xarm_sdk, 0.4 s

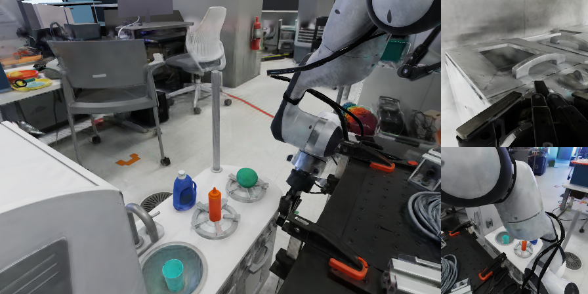R 479 -144 -37, 8 56 -82, -3 83 56, 0. Camera 274 401 558, 54 -67 -52, -78 -63 0
arm.set_servo_cartesian([478.9, -144.1, -37.3, 145.6, 4.7, 179.2])
arm.set_gripper_position(0)

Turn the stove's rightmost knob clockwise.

arm.set_servo_cartesian([470.4, -155.5, 6.6, 145.7, 4.7, 179.7])
arm.set_gripper_position(389)
